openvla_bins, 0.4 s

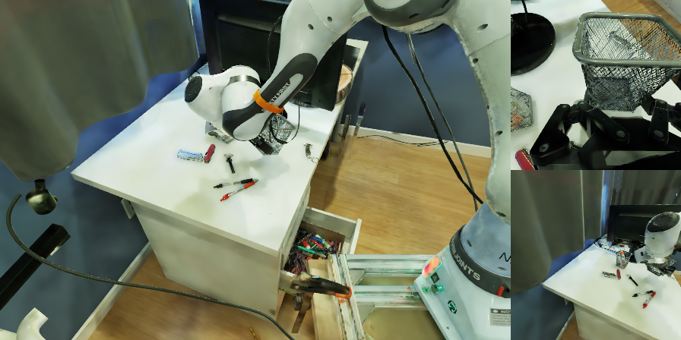R 27 -80 983, 50 32 80, 58 57 -59, 77. Camera 712, -1 -72 -69

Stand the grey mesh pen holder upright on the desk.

133 134 140 157 156 99 107
